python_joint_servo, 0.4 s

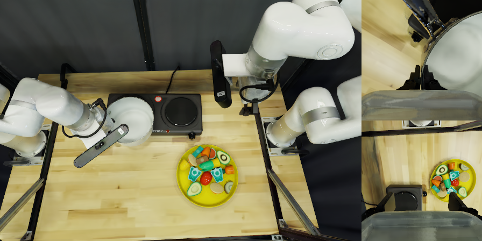R joints 0 -45 -45 0 91 2, 3 -284 337, 1 -2 -100, -100 4 -1, 89. L joints -8 -21 -33 8 48 43, -30 163 178, 9 -11 -99, 57 -81 14, 5. Camera -299 -82 886, 40 -2 -91, -4 -100 1
right.servo_j([-0.001, -0.783, -0.783, -0.004, 1.580, 0.032])
right.gripper.move(0.089)
left.servo_j([-0.132, -0.365, -0.578, 0.132, 0.840, 0.745])
left.gripper.move(0.005)

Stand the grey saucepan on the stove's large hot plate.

left.servo_j([0.128, -0.461, -0.453, 0.094, 0.779, 1.017])
left.gripper.move(0.000)
